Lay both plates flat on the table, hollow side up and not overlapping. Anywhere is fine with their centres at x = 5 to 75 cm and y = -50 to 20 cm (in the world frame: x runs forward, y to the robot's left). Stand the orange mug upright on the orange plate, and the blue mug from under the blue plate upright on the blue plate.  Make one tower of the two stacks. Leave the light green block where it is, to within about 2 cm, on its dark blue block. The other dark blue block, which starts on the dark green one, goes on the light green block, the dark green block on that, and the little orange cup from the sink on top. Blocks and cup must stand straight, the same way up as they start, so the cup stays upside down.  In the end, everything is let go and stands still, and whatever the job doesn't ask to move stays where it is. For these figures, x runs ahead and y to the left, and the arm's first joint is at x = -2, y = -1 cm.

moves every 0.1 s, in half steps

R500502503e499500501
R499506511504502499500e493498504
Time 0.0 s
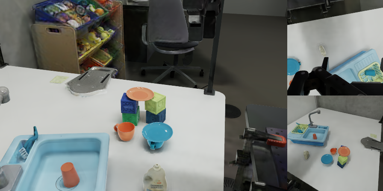C530 R527539357500597476457478412088e639443344

R496514525507502496500e485496508
R494522544516504494500e474492513
R488532562522506491500e461488519
R482538576526508490500e449486524
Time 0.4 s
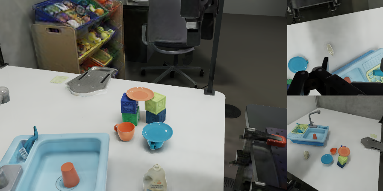C530 R527543363503599483456486411088e637442345

R476544587530510489500e438484529
R470548598533510489500e426484535
R464550606537508488500e415486537
R459554613542506489500e406488536
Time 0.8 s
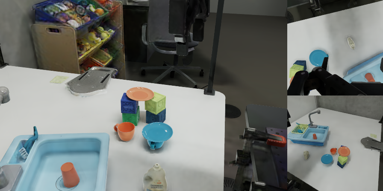C530 R525550378508600500453504412088e628440349

R453556618544504489500e398490536
R450558621549502491500e391494534
R444560620550498493500e385500531
R439562620550494495500e378506527
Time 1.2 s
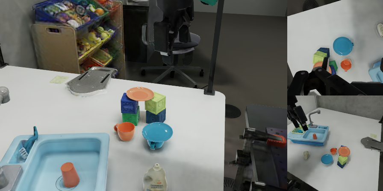C530 R520559396512596525454528416088e615439353

R435564616548490497500e374512522
R434566611548488497500e373518518
R431568606547484498500e372524516
R430570598544478501500e373530512
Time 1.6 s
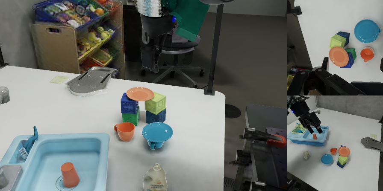C530 R512568411510587549461549422088e599441356

R432572589541474501500e376536507
R435574577538470500500e380542498
R437574565534466499500e383546493
R442576555530464497500e386552487
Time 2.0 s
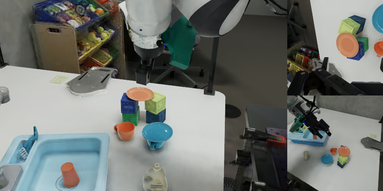C530 R505580422501576565474563426088e583447357

R449578548526464496500e392554485
R458578540523464495500e399558481
R466578534519464494500e406558480
R475574528515464492500e415558477
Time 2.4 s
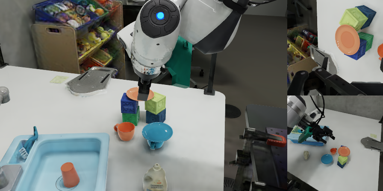C530 R501592427491569571491571430088e569454355

R483570526512466489500e422558476
R490564522509468489500e430556474
R496558520509470489500e439552474
R499550517506474489500e447548475
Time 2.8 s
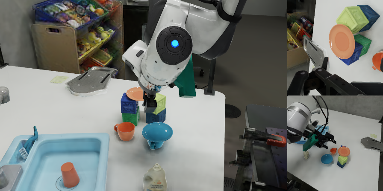C530 R502602430484567572507574433088e560461352

R501542516505478490500e456544478
R501532516503482492500e463536480
R498522513503486494500e471530483
R495514510502490496500e479522486
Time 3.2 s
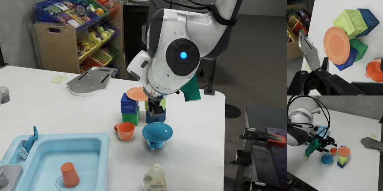C530 R504607431482567572517574435088e555466350

R493506507e488514489
R490500504
R491496502
R491494502
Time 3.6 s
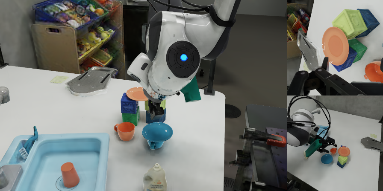C530 R504608432481567572519574436088e554467350

R493494501
R494496503
R496498501
hold
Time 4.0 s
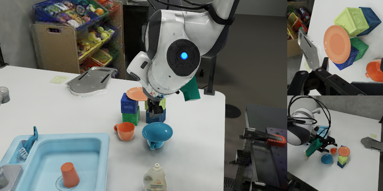C530 R503608432480567571519574436088e554467349

hold
hold
hold
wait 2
R496516517508502503460
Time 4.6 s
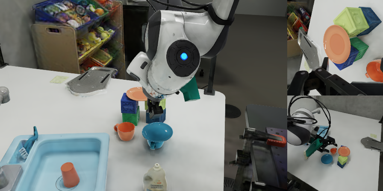C530 R503608432480567572519574436087e553468349

R491528529517502506460
R491532532518500505460
R489536532515500505460
R486534532511500503464
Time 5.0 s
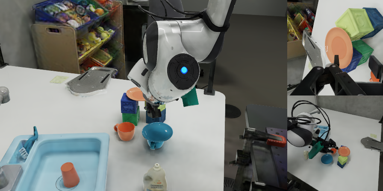C530 R503611436479562576517579440050e550472348

R486528532508500503474
R487524531507500502484
R489520526504500502494
R492514518
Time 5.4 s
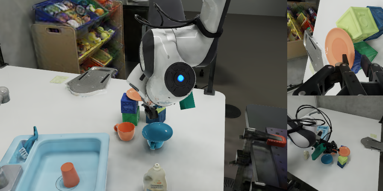C530 R501614440479560577517580442029e547477349

R494514517
R494514517
R494514517
R494514517
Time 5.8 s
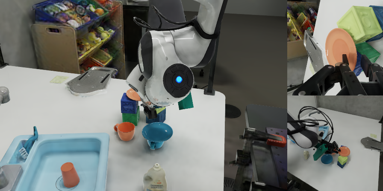C530 R501616442478559577517580443029e546479350

R495512510
R497510506
R497508503
R499506501
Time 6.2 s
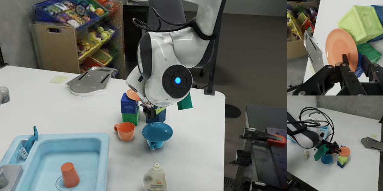C530 R500616443478559578517581443029e545480351

R499506501
R500506500
hold
hold
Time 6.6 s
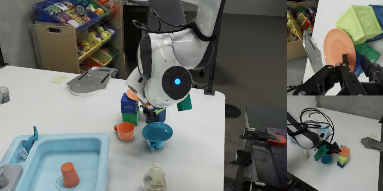C530 R500618443478560577516580443029e545480352

hold
R500496500
R499494499
R499494499
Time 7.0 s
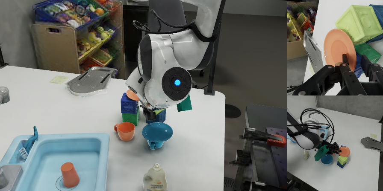C530 R500618443478559578516581443029e545480352

R500494497
R501496499
R501496499
R501496499
R501496499
R501496499
R501498499
R504498499
R504500499
R504500499
R504500499
hold
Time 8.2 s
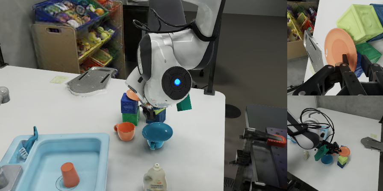C530 R500617443478559578516581443029e545480352

hold
hold
hold
hold
R500496500500500500471
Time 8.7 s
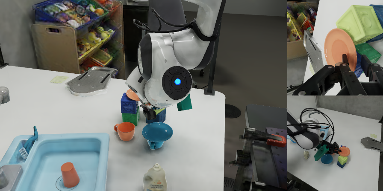C530 R500617443478559578516581443027e545479352

R500492500501500499471
R500484500501500499475
R501478501501502501485
R503462500501502501494
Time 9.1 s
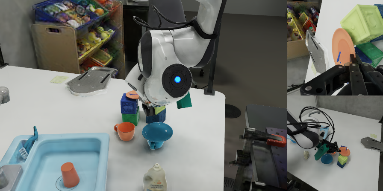C530 R500615444478558578516581444003e546478352

R503452494
R511448485497516500500
R517448480496532501500
R526460463493544504498
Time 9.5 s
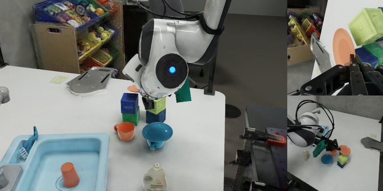C530 R501608442485558580510581442003e549473350

R529474449493550504498
R537486445493554504498
R540490445493556504498
R540496445494556505498
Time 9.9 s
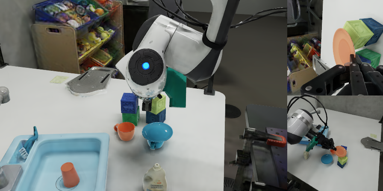C530 R506606435506561579492579439003e552469347

R537498445494556505498
R535502447494556505498
R532504446493558507498
R527508449493558507498
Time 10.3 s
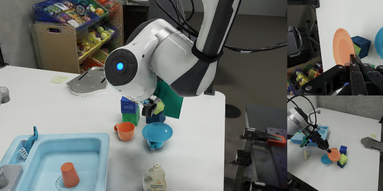C530 R513606426527563573474577442003e554467346

R521510454494558508498
R516512456494558508498
R514516455494558508498
R512520454494558508498
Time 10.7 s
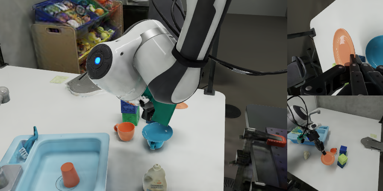C530 R519607418545566560457575450003e554467348

R512522454495558510498
R511526455495560510498
R511530455498562510498
R509536454501562510498
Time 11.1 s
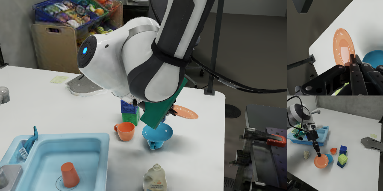C530 R525608409558570542443572460003e554468350

R508540455501562510498
R506546456502564509498
R508550458501564507498
R506556462503564506498
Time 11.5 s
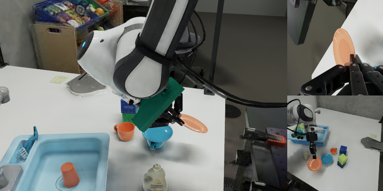C530 R529611401565572522432569476003e553469354

R503560465503564506498
R495576477504554504498
R489584488506542503498
R483588496506532503498
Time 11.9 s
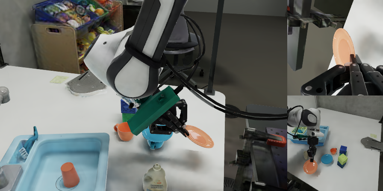C530 R532618397568573505427568491003e550472358

R479580500507524502498
R476574503508518503498
R474568507508514503498
R473564509507512505498
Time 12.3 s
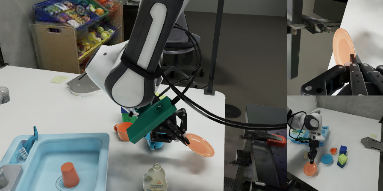C530 R533624396569573501428569494003e547477360

R474560510508510506498
R474558510508510506498
R477556510508508506498
R475556509508508506498
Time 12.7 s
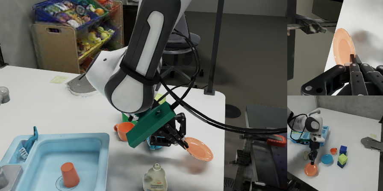C530 R532627396569573501427568494003e546480360

R477554510507510505498
R478548509507510505498
R477544510507510505498
R478538509508510506498
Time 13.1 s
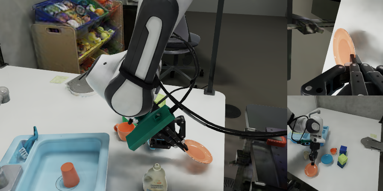C530 R532629396569573501427569494003e545481361

R478536509508510506498
R478534509508508506498
R480534507510508505498
R483530508507508502498
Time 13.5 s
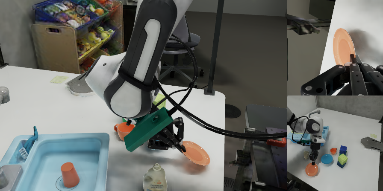C530 R531631396567574501426567497003e544483361

R490524507504506502498
R494514505
R498504504
R499496501
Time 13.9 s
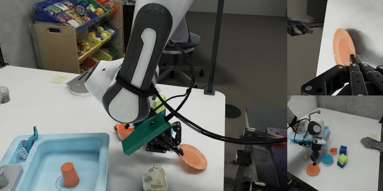C530 R530635397567574500426567500003e543486361

R500492500
R501492499
R503492497
R503492497
R503492497
R503492497
R503492497
R503494497
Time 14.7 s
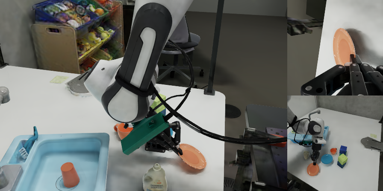C530 R529634397567574500426567500003e543486361

R504494499
R506496497
R506496497
R506496497
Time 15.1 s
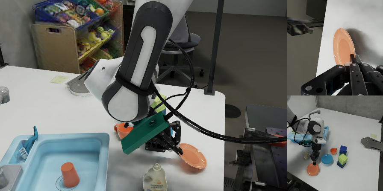C530 R529634397567574500426567500003e543485361

R504498499
hold
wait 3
R499506501
R499514501
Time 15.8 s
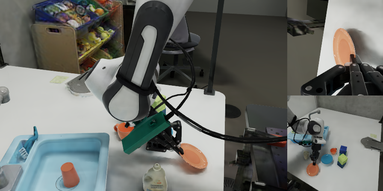C530 R530634397567574500426567500002e543485361

R499514501500498500519
R499514501500498500519
R499514501500498500516
R499514501500498500507
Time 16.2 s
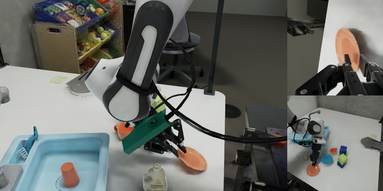C530 R530634397567574500426567500022e543485361

R499514501
R499514501
R499512501
R497510503
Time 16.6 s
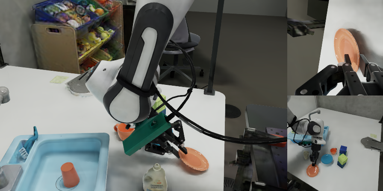C530 R530634397567574500426567500022e543485361

R493508504
R493504504
R493502504
R481500503
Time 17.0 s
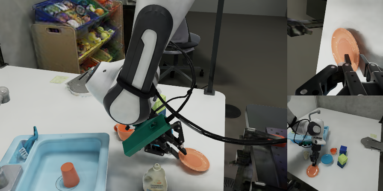C530 R530635397567574500426567499022e543486361

R473500503
R460496501
R456492499
R469458498
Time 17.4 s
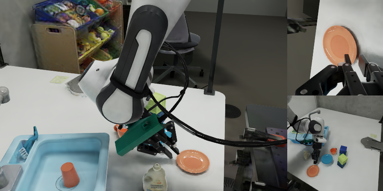C530 R524635397565576501424565499022e542487361

R483426496
R475396512500500500508
R462372526500498506508
R448386544500496508505
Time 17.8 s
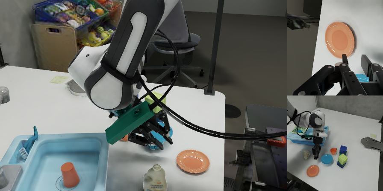C530 R517625399564577502423564498030e544483361

R441410554498494510500
R439438558500494508500
R459464548
R458484549500496503500
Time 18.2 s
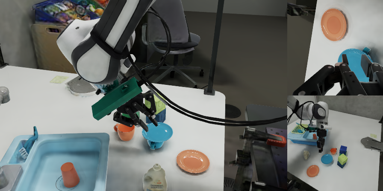C530 R507616406558581503419558496030e546480363

R457496547500496503500
R452504549500496503500
R457508545499496501500
R467506538
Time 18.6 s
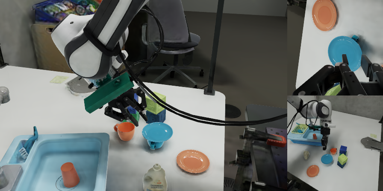C530 R500617412555584505417555494030e545483365

R475512528499498499500
R482514522
R487514515499498499500
R491514511
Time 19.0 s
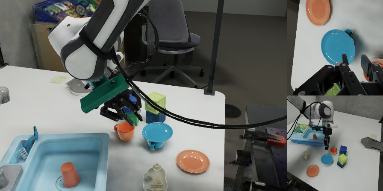C530 R496619415554584506416554493030e543487367

R494512511497500500500
R492512512
R491512514499500501500
R492510512
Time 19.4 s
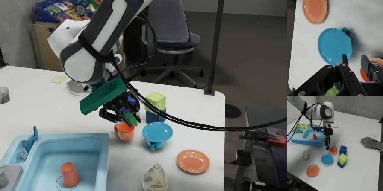C530 R495621416553584506416554492030e542489367

R494506508
R497504506
R498502504
R500500506
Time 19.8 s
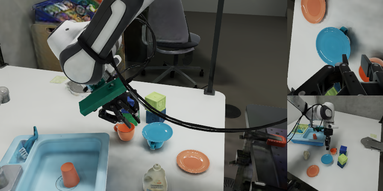C530 R495622416553584505416553492030e542490368

R500500506
R500498506
hold
hold
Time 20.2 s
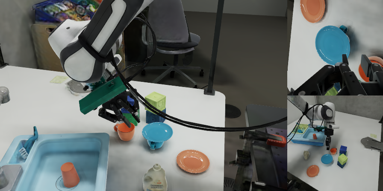C530 R495622417553585505416553492030e542490369

hold
hold
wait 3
R510512496500492494500
R519524491502486487500
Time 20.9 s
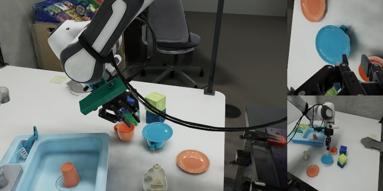C530 R495623417553584506416554490030e542491369

R527538489504478483500
R530546486504476480500
R523536490504480483500
R520530495502488490500
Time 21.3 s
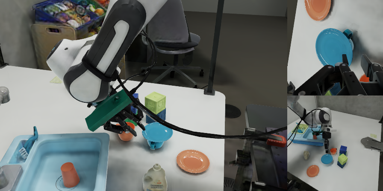C530 R499629415559580513422561483030e540495367

R517520504500494494500
R517516509
R514514512
R514514512
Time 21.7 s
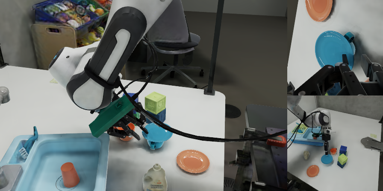C530 R502632415561578514424562482030e539497366

R509510510
R508512509
R510512508
R512514508
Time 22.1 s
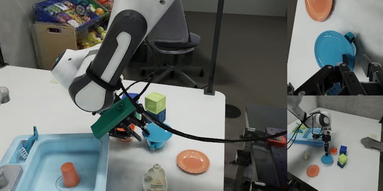C530 R502634415561578514424563482030e539498367

R512512508
R511508506
R508504506
R507502505
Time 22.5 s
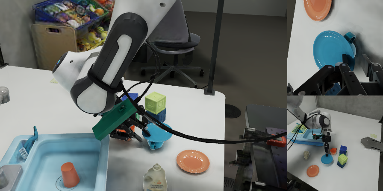C530 R503635416561578514424563482030e539499367

R507500505
R507498505
R507498502
R506498500
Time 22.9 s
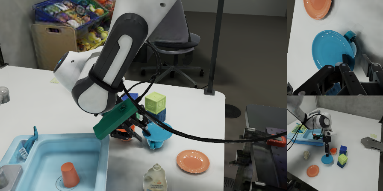C530 R503635417561578514424562482030e539498367

R504498496
R504498496
R504498496
R503498497
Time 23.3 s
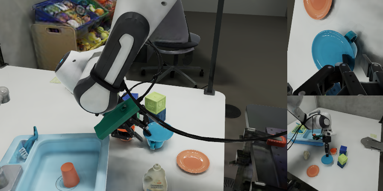C530 R504635417560579514424562481030e539498367

hold
hold
hold
R497498497
